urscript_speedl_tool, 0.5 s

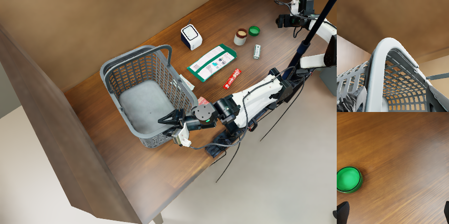R 646 1035 1118, -9 66 75, 99 0 12, 100. L -26 892 403, -96 29 -2, -27 -86 43, 57. Camera 1194, -1 89 46, 100 1 0

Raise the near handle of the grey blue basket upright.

speedl(in_tool([0.000, 0.000, 0.000, 0.00, 0.00, 0.00]), a=5) # right
rq_move(0) # right
speedl(in_tool([0.017, 0.049, -0.011, 0.00, -0.04, 0.03]), a=5) # left
rq_move(113) # left
